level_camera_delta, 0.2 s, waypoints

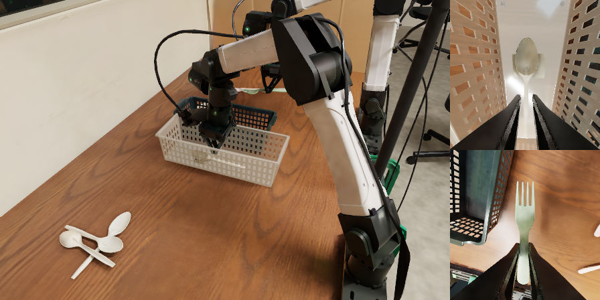R 135 420 886, -10 99 -3, 4 3 100, 15. L -25 488 662, -9 99 5, 36 -1 93, 19. Camera 540, 0 60 80, 100 0 0

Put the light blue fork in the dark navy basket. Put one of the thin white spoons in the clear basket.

R452491477501521497485 L510492495497499495501
